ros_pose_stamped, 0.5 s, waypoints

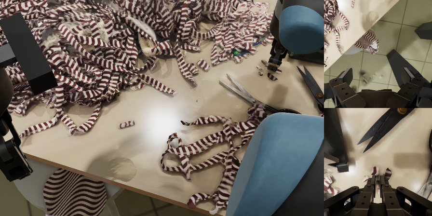R 791 -75 33, 0 0 -100, -99 10 0, 7. L 325 255 302, 0 0 -100, -67 -74 0, 85. Camera 163 -2 768, 50 16 -85, 31 -95 0
right_pose: {position: {x: 0.7911, y: -0.0746, z: 0.0325}, orientation: {x: -0.669, y: 0.743, z: 0.002, w: 0.000}}
right_gripper: {position: 0.0069}
left_pose: {position: {x: 0.3253, y: 0.2549, z: 0.3021}, orientation: {x: 0.933, y: -0.360, z: 0.000, w: 0.000}}
left_gripper: {position: 0.0849}

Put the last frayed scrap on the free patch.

right_pose: {position: {x: 0.7905, y: -0.0737, z: 0.0288}, orientation: {x: -0.669, y: 0.743, z: 0.001, w: 0.000}}
right_gripper: {position: 0.0219}
left_pose: {position: {x: 0.3253, y: 0.2550, z: 0.3023}, orientation: {x: 0.933, y: -0.360, z: 0.000, w: 0.000}}
left_gripper: {position: 0.0847}
